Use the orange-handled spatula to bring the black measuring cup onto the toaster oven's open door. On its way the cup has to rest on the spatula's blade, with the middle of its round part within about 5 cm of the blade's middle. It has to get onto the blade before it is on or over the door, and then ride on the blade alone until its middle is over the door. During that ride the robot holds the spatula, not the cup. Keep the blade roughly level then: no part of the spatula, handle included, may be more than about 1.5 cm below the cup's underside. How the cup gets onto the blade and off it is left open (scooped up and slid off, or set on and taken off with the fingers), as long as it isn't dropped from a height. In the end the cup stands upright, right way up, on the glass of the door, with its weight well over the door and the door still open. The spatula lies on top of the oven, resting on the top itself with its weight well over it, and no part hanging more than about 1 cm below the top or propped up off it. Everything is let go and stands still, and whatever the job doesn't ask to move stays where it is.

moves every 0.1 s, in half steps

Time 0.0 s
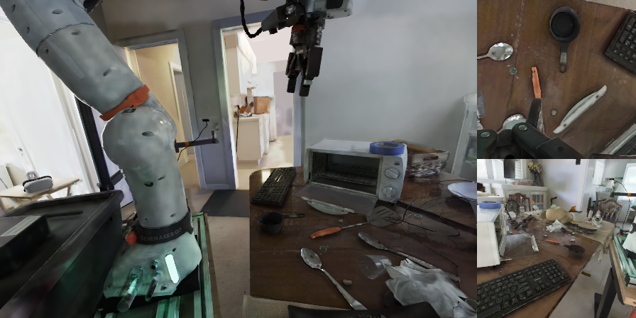C515 R538500387485598514490485598088e432431349

R511528500498498499495
R520556499497498497495
R530582498498496495500
R535596498496496494494
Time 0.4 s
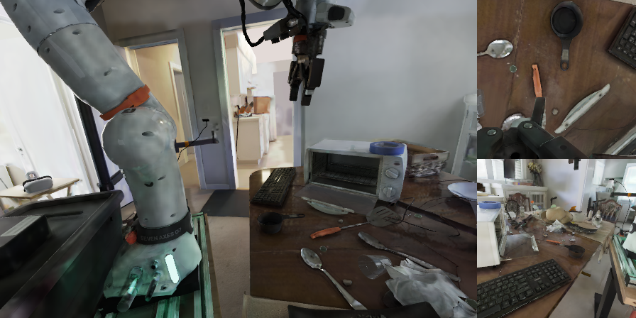C515 R540507387487598514490485598082e433431349

R537600497493494495494
R537598497493494495500
R537596497494494493495
R539594498494494493495
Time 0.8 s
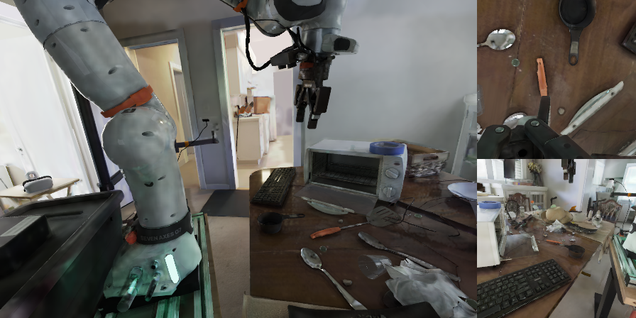C515 R545522387488599512489487599074e438430351

R537594497494492493500
R537594497492492493495
R539594498492492493495
R539594498494494493500
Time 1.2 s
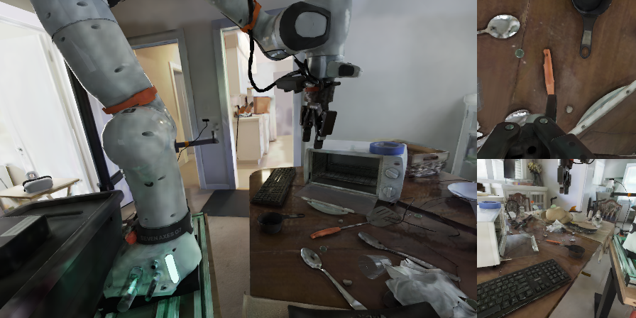C515 R549534386491599509486490599066e445429352

R539596498494494493495
R539596498494494493495
R539596498493492495500
R539596498493492495494
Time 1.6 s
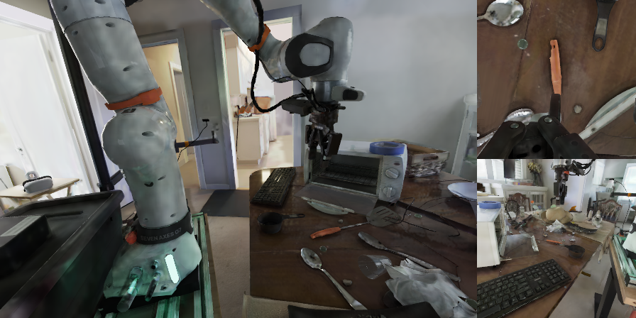C515 R554549386493600506485493599061e455429355

R541598498494492493494
R541598498494492493500
R541598498494494493495
R541598498495494496495
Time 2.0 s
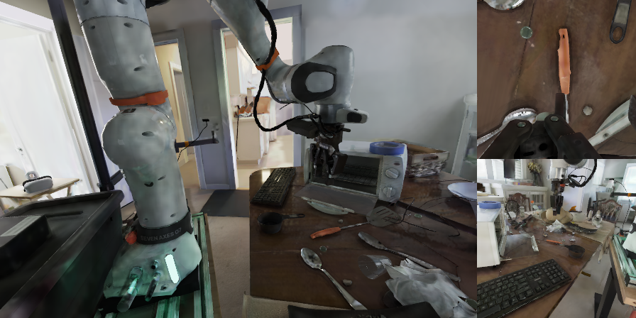C515 R559563386496600504482495598052e467431358

R541598498495494496500
R543598499496494494495
R547596500494494493495
R547592500496496494500
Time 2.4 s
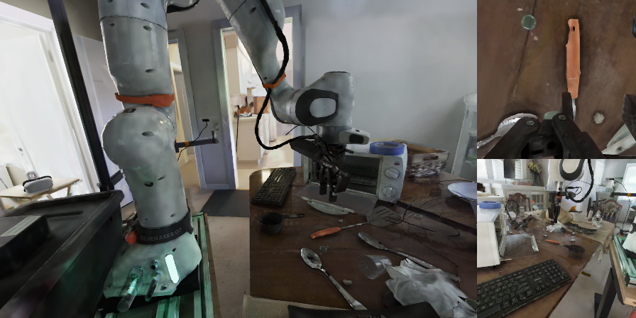C515 R563577386498600502479498598045e478435360

R540570500495498496500
R534560500
R529550498
R526546499
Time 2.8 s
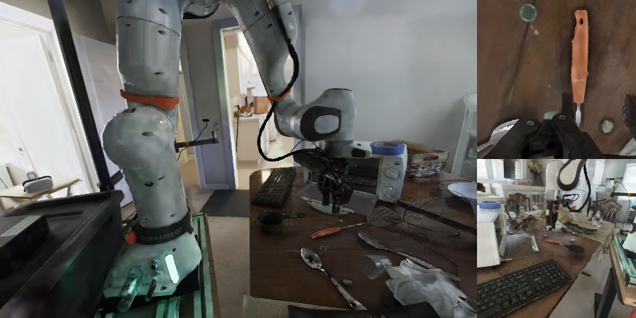C515 R565586386498600501478499598045e487438362

R522542498
R520536499
R520530499
R520526499
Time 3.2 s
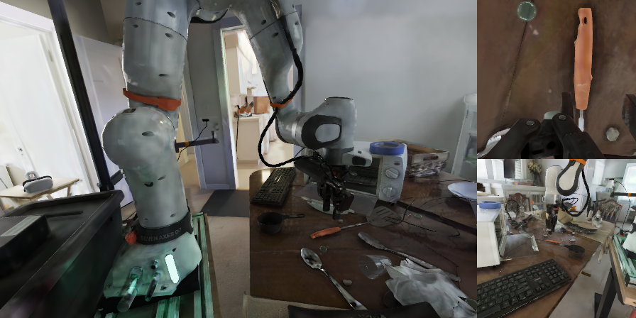C515 R566591386498600501478499598045e491441363

R520524499
R518524498
R518522498
R518518498
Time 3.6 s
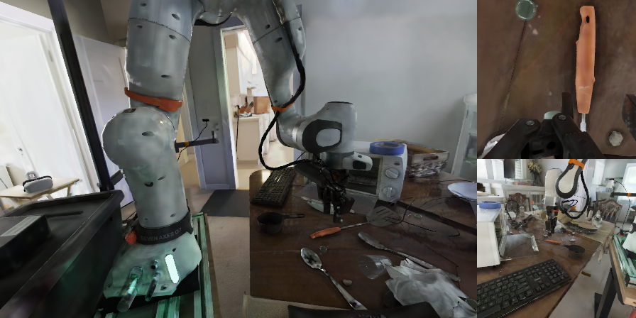C515 R566594386498600501478499598045e493442364

R515512499
R515506499
R515504499
R515504499
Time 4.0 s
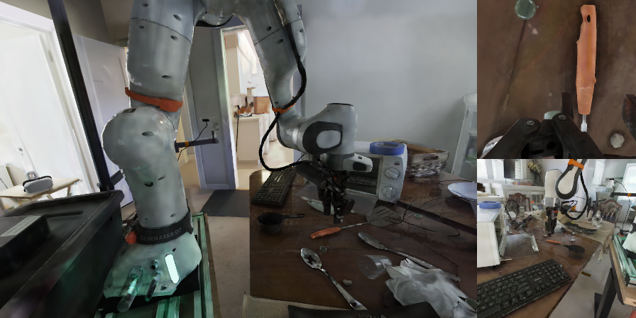C515 R566595386498600500478499598045e494443364

R515504499
R511504498
R507504498
R504502501
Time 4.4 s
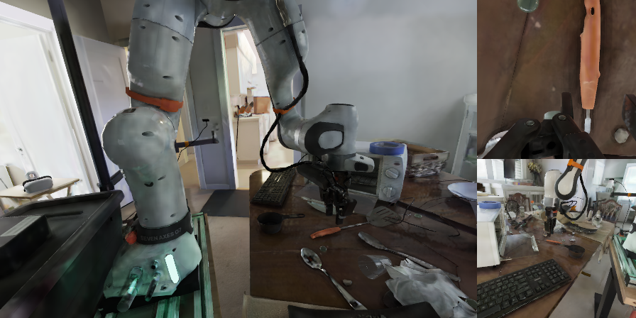C515 R568595385499600500479500598045e495443364

hold
hold
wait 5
R499522497
R499540497
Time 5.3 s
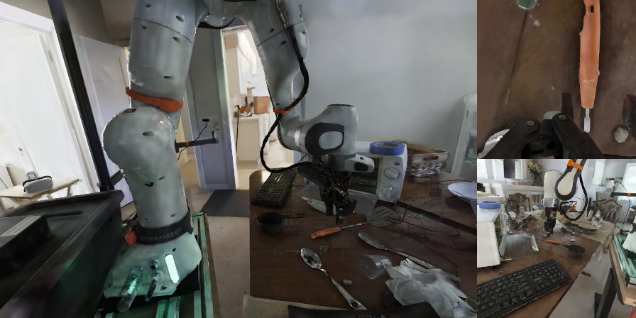C515 R568596386500600500479500598045e496444364

R499548497
R498552499
R502548501
R504536501
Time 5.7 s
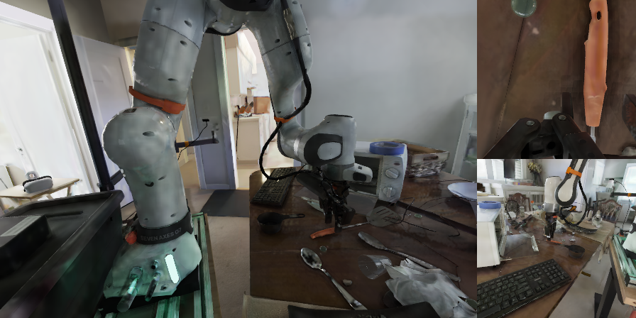C515 R567603385499600500479500598045e500447365

R506528502
R506522502
R504514501
R504510501
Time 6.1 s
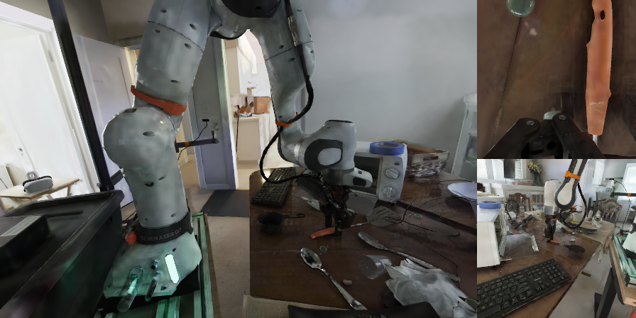C515 R568606385499600500479500598045e502449366

R504506501
R504504501
R502502501501500498460
R502502501501500498460
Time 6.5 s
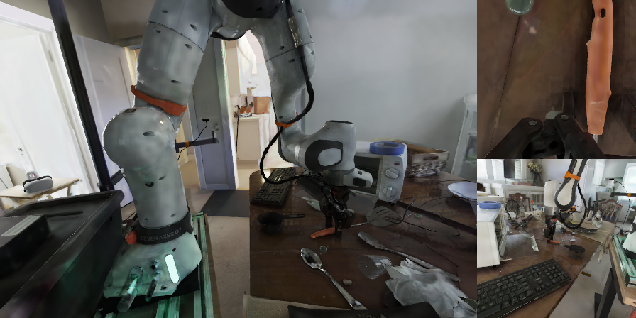C515 R568606386500600500479500598038e503450366

R500502500500500500460
R498502499500500500467
R500500500500500500476
R500500500500500500482
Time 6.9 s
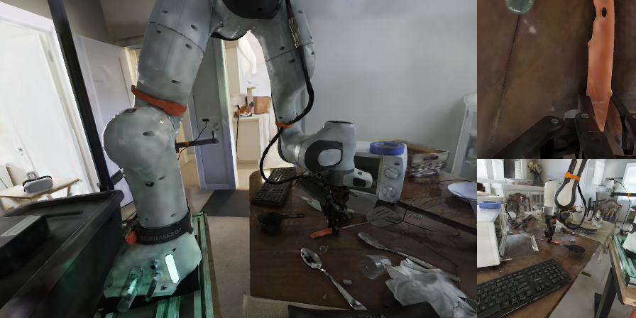C515 R568607386500600500479500598018e503450366

R500500500500500500482
R500500500500500500482
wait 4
R499498502500512500490
R500496504500522500490
R499496508500532500490
R500496513500540500490
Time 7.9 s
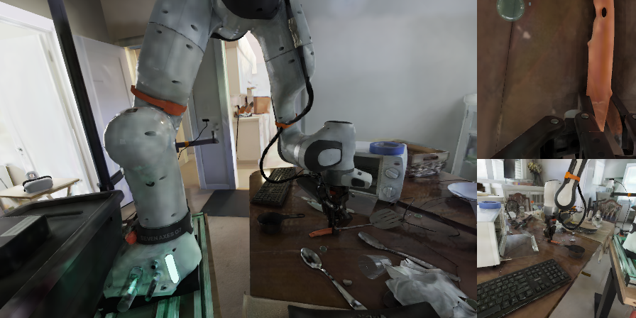C515 R568607386500600499489501599018e503450367

R499494515502544501490
R501494515502546501490
R501498513502538501490
R500500511502532501490
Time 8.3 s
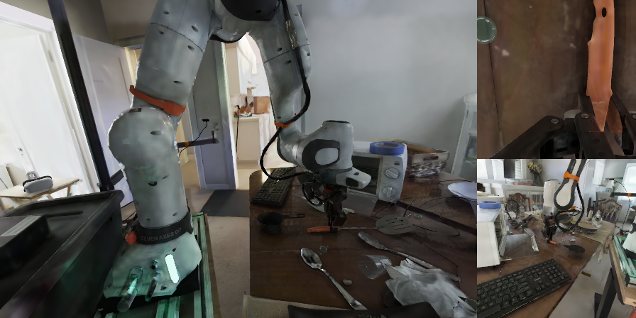C515 R568606387500600499508501600018e502450369

R499500508502522501490
R500500504502514501490
R501500503502508501490
R501500503
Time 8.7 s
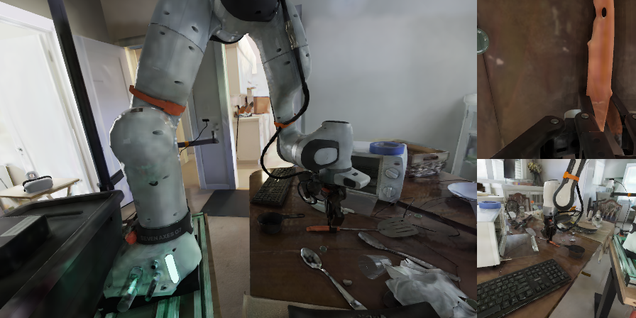C515 R568607388500600499516501599018e502450370

R500500504
R500500504
hold
hold
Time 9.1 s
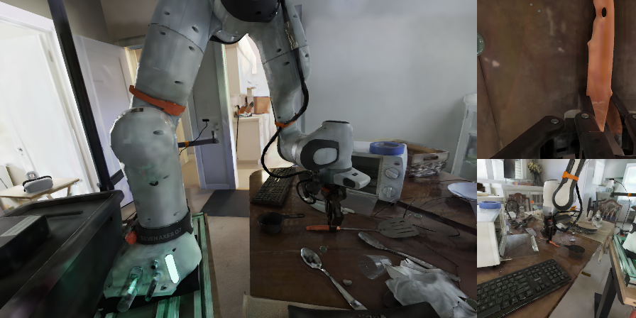C515 R568607388500600500518500598018e502450371

hold
hold
hold
R500500500500498500514
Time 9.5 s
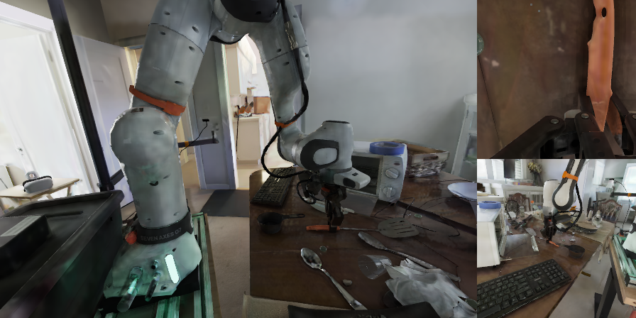C515 R568607388500600500518500598018e502450371

R500500500500498500512
R500500500500498500512
R500500500500498500505
hold
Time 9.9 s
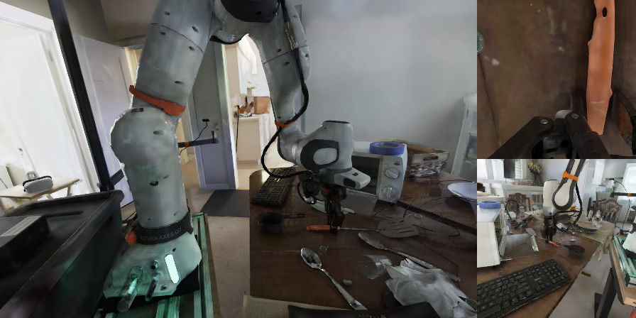C515 R568607388500600500517500599030e502450371

hold
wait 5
R498452499
R498406499
R471384509499496502506
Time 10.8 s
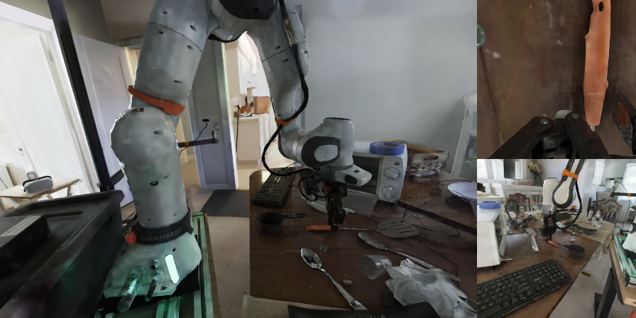C515 R569602389500600500517500599030e499448370

R444376518499490502506
R413406523499482502515
R389440523497478501511
R383468521497478501508
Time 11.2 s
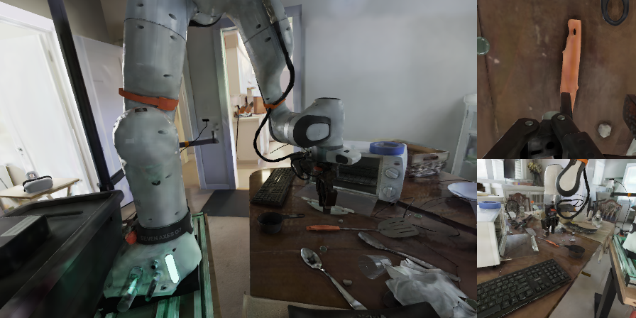C515 R561591394500600501509499600047e488440368

R403480513497482501500
R419484511498484499511
R435484508499486497511
R442484508500488496509
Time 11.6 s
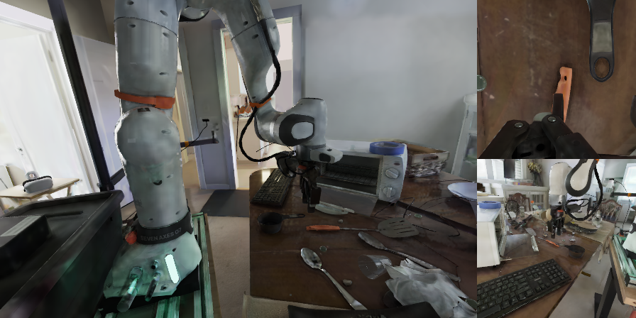C515 R550590397498600500502500600058e482437367

R449484506500488496500
R456484505500490496500
R463484503500492496500
R467486503500494496500
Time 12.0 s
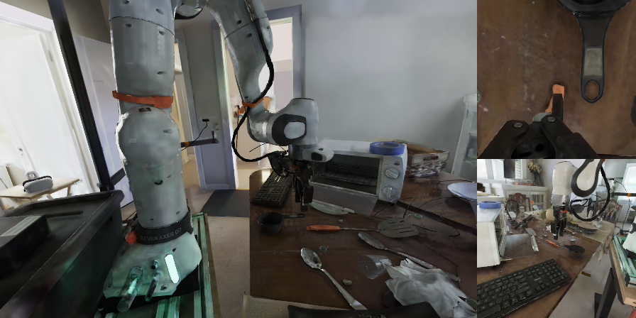C515 R546590399498600500498500600058e480436367

R470486502500494496500
R470488502500494496500
R470488502500494496500
R474488501501496496500
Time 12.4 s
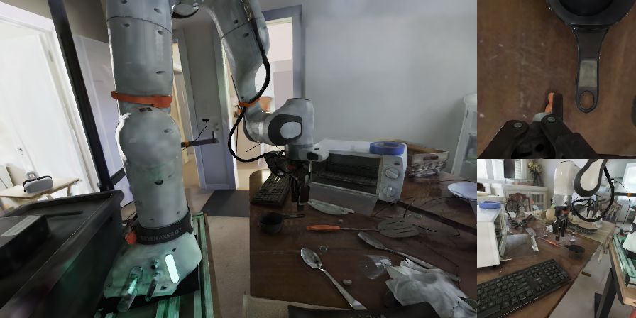C515 R542590400498600500495500600058e478435367

R479488499
R484488496
R487488495
R489488496
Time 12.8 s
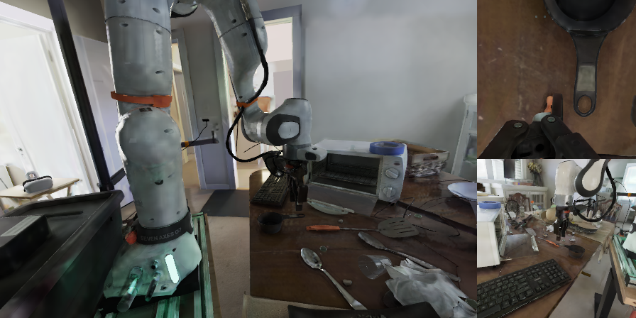C515 R542589400498600500494500600058e478435367

R489488496
R492492497
R497494497
R501498496
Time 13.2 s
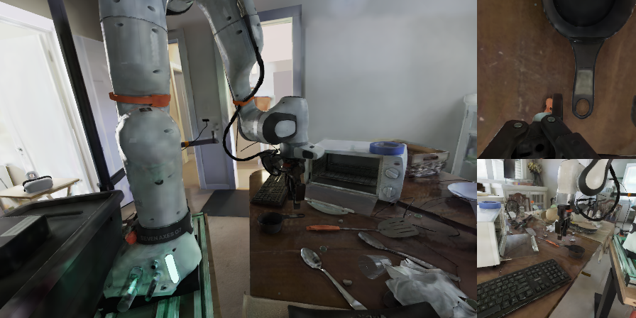C515 R540588400500600501493499600058e475434365

R503502497
R503504497
R503504499
R502504501
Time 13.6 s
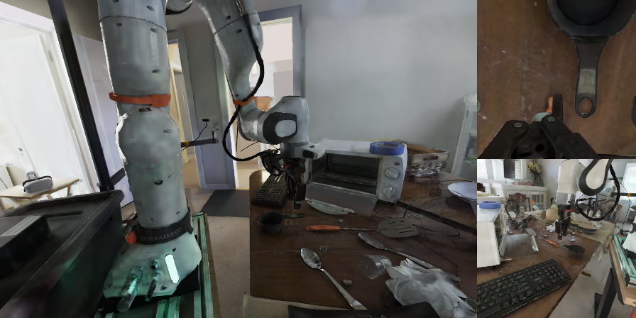C515 R540587399500600500493500600058e475434365

R501504503
R501504503
R501504503
R502504501
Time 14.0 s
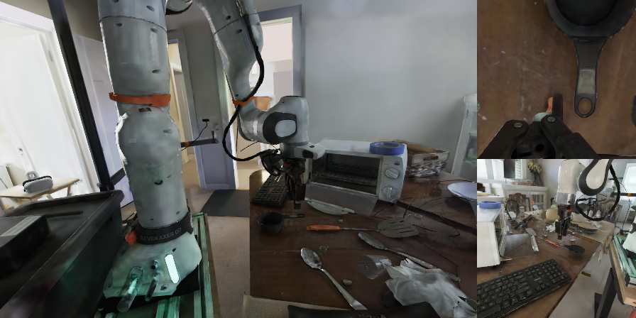C515 R540587399500600500494500600058e475434365

R502504501
R502504501
R502504501
R504502501
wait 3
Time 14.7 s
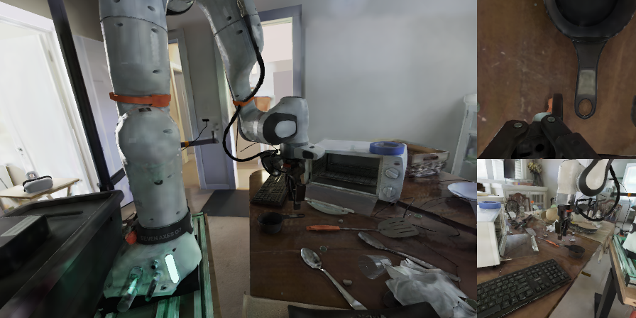C515 R540588399500600500494500600058e475434365

hold
hold
hold
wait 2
R499530497
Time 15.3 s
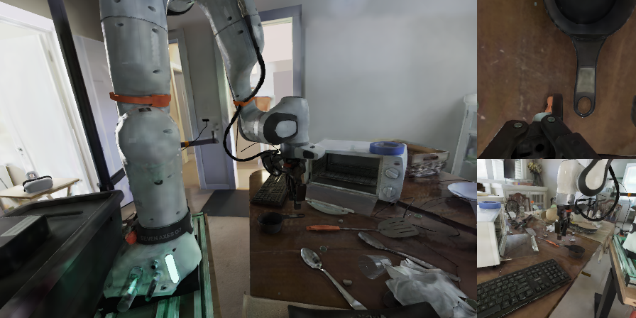C515 R540588400500600500494500600058e476434366

R498560495498502499500
R498566495
R498566495
R501558496
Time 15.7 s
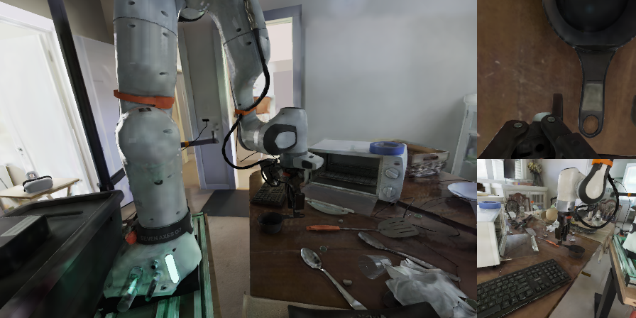C515 R539596399500600500494500600058e482437369

R507542498
R507530498
R507518498
R506510500
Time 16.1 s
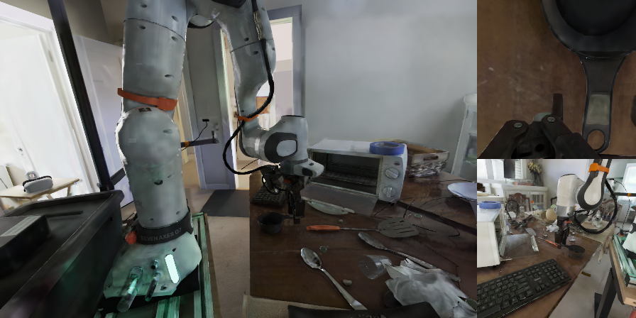C515 R540601399499600499495501600058e487440371

R504504500
R504500500
R503498499501500498460
R503498499501500498460
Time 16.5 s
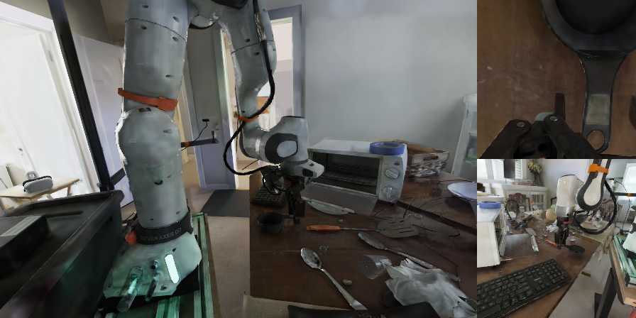C515 R540602399500600500495500600051e488441372

R503498497501500498460
R501498496500500500460
R501500498500500500463
R499500497500500500471
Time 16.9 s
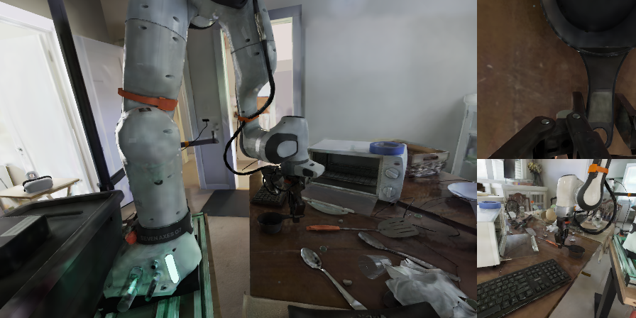C515 R540602399500600500495500600028e487440371

R499500497500500500472
R498500499500500500472
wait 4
R500454494500508500490
R500410487500516500490
R519392471500530500490
R534386459500538500490
